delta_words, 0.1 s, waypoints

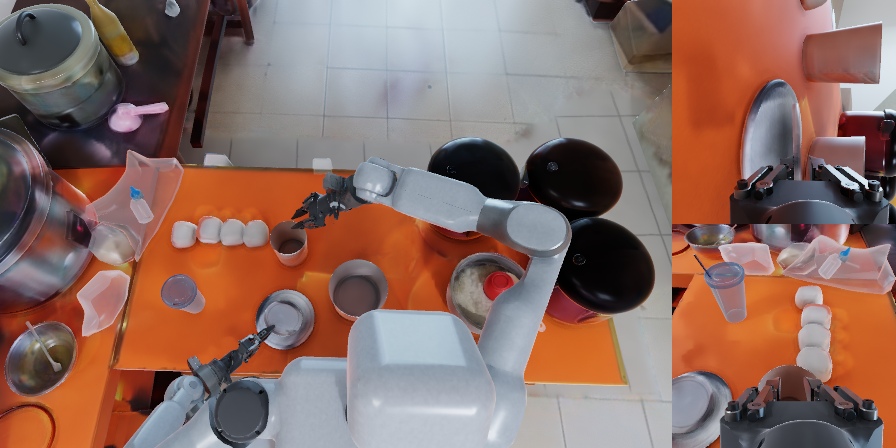R -117 1047 464, -67 74 -3, -5 0 100, 29. L -191 1235 210, 66 35 67, 24 -94 25, 18. Camera 1290, 0 92 40, 100 0 0

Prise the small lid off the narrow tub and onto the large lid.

R right 0 tipright 1 open 2 L down 7 away 2 tipnear 3 tipleft 4 open 4
